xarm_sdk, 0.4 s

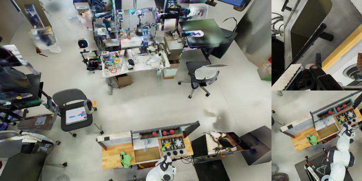R 472 -525 33, 41 -31 -86, 80 58 17, 51. Camera 420 -136 1851, 50 -5 -86, -9 -100 0
arm.set_servo_cartesian([472.4, -525.0, 33.4, 168.8, 28.8, 120.7])
arm.set_gripper_position(507)

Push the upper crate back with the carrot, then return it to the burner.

arm.set_servo_cartesian([593.4, -517.9, 92.6, 164.3, 34.0, 115.2])
